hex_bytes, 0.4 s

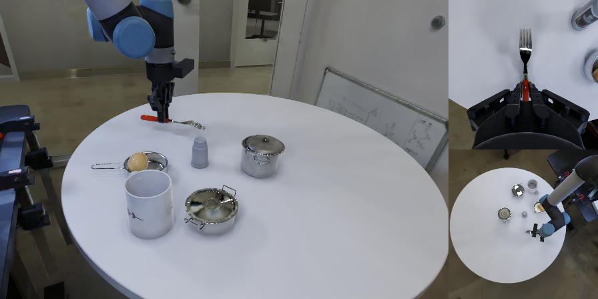R -152 376 795, 0 100 1, -24 1 -97, 14. Camera 428, 3 52 86, 100 -6 0

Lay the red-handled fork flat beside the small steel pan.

4AFAF882C800800800FF9
